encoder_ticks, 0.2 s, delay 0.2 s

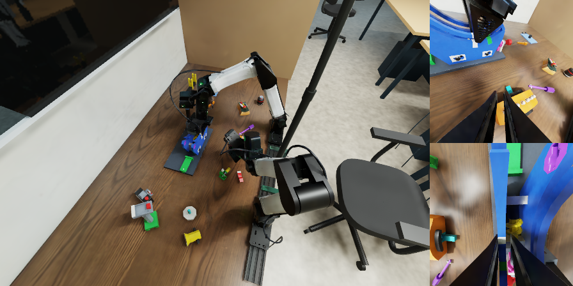R joints 24 117 94 -61 -11 -65, 368 -49 90, 2 21 -98, 100 -1 2, 19. L joints -60 74 18 25 -14 -29, 208 -23 94, 63 -60 -49, -52 -80 30, 12. Camera 117 508 782, 19 -59 -79, -95 -31 0
2318,3378,3123,1357,1921,1312,19,1363,2890,2255,2334,1886,1720,12

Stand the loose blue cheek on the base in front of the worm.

2320,3375,3118,1358,1910,1312,18,1363,2890,2255,2334,1886,1720,12
